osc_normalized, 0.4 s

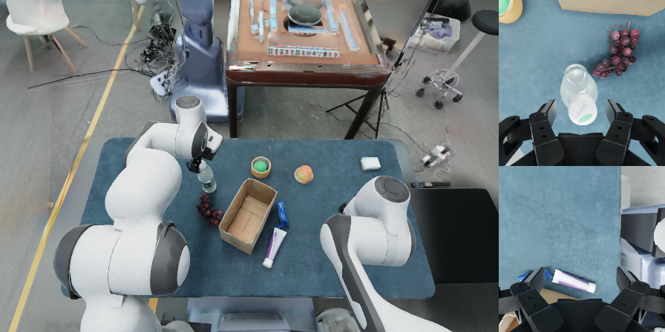R 326 -246 303, -2 1 -100, -100 1 2, 85. L 594 231 217, -3 0 -100, -95 32 3, 60. Camera 71 35 1136, 50 1 -87, 7 -100 3

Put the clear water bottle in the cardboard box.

[0.000, 0.000, 0.000, 0.000, 0.000, 0.000, -1.00, 0.002, 0.002, 0.005, 0.001, -0.003, 0.001, -0.31]
